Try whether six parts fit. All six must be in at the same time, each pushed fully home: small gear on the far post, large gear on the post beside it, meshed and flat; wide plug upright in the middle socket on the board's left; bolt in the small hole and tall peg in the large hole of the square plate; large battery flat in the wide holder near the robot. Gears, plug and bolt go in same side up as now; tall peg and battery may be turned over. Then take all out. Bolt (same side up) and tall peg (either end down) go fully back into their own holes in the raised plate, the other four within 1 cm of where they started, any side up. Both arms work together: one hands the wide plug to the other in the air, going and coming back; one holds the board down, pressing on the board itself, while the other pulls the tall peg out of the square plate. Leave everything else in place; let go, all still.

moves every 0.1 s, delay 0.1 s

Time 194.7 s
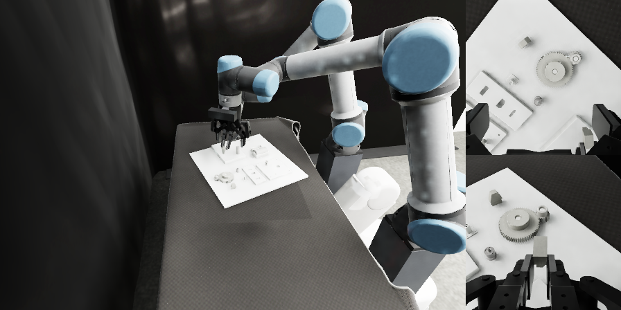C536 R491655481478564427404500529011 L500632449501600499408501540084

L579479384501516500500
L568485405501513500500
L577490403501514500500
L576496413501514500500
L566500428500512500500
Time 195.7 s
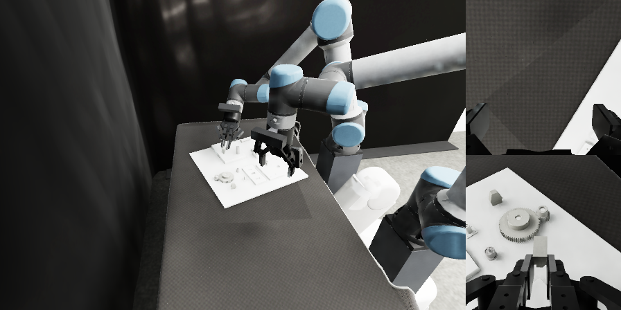C536 R492655481478564427404500529011 L532627403501600500420501560084

L502500498
hold
hold
hold
hold
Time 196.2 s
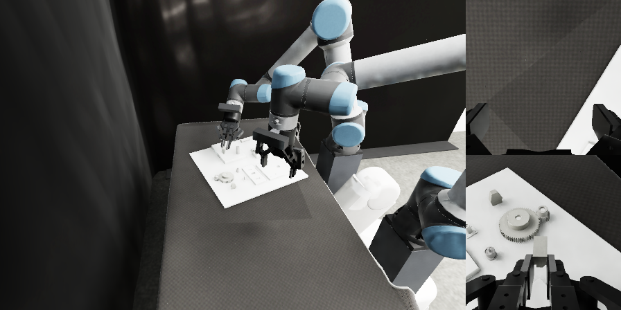C536 R492655481478564427404500529011 L533627402501600500420501560084

hold
R498500501500501500490
R495503504501504499490
R490507509503508498490
R484511514505513498490
R479515520506518497490
R474517524506523497490
R470517528506527497490
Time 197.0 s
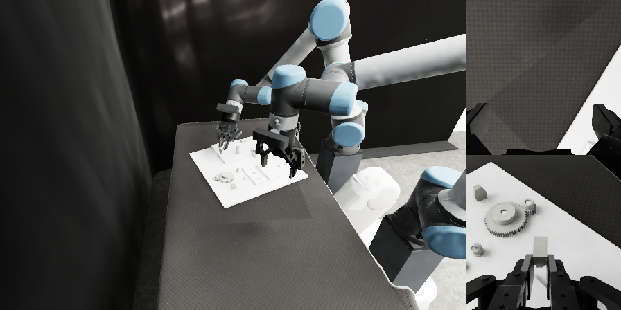C536 R488657484473567431407501538011 L533627402501600500420501560084

R468516531505531498490
R467513533503533499490
R468509533501534501490
R471505532500534502490
R474501529498532503490
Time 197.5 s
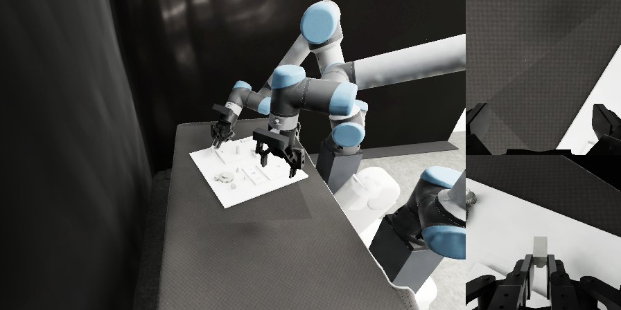C536 R479661493455571446423500564011 L533627403501600500420501560084

R478499526497529504490
R483497521497524504490
R488498516497518503490
R493498510498512502490
R496500506499507501490
